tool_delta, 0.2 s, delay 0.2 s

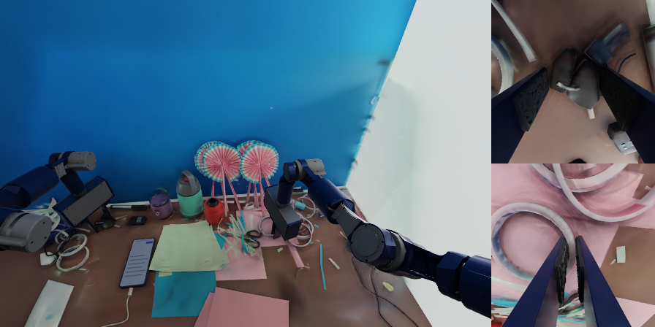R 110 711 485, -2 100 5, 37 6 -93, 8. L -522 709 527, -2 100 7, 48 -5 87, 53. Base. Camera 725, 0 63 78, 100 0 0

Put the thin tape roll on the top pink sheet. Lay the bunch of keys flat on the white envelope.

R501500470500501499492 L494501476499500500460 B500500500
